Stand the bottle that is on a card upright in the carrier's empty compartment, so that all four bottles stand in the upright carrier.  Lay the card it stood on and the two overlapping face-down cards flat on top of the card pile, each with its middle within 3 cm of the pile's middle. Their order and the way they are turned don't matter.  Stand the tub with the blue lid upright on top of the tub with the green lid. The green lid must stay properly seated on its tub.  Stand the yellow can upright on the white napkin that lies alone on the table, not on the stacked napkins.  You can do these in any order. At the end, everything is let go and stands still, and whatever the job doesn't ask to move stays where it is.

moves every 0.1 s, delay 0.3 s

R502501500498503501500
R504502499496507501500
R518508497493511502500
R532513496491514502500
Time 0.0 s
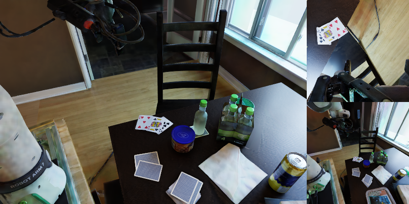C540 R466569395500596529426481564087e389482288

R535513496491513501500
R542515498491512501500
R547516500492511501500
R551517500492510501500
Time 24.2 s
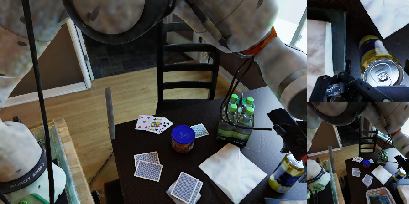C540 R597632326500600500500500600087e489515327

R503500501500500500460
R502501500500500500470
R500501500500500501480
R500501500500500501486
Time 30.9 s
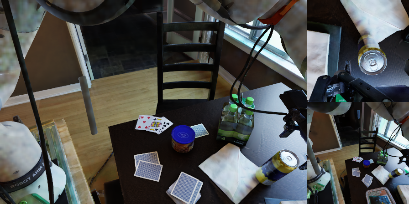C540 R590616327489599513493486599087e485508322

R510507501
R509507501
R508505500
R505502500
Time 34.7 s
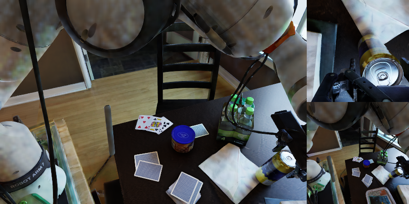C540 R591632329489598515493484598063e489516322

R500499500500500500485
R500499500500500500485
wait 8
R498488501
R495477502499499500490
R482464507497498498490
R468452512495496496490
R454455514493495495490
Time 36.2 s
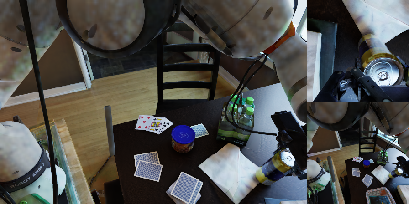C540 R591632329489598515492484598059e489515323

R443462514492495495490
R437472512491495496490
R448481505492497497490
R451494503492498497490
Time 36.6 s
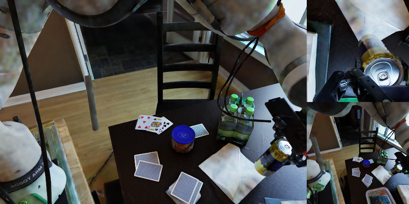C540 R588623334493599513489487598059e484507325

R456502502492498496490
R459507502492498495490
R468503501493499496490
R476504500494500497490
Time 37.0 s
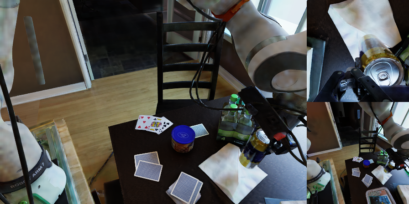C540 R575620338495600507483492598059e474496328

R484503498495500497490
R489504497496501498490
R492503496497501498490
R495502497497501498490
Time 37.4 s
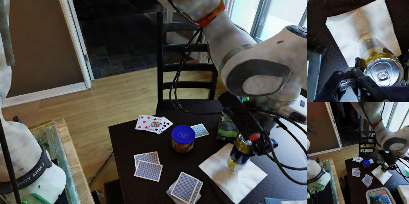C540 R566626340498600503480497598059e470493330

R498502497497501498490
R499502498497501498490
R500503499497501499490
R501504499497501499490
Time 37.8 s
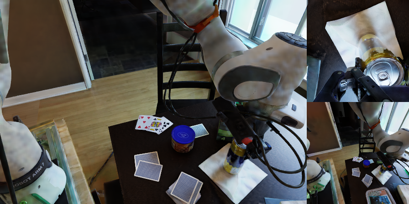C540 R564628340499600502480497598059e470492330

R502504499497501499490
R503503499497501499490
R503501500
R503500500
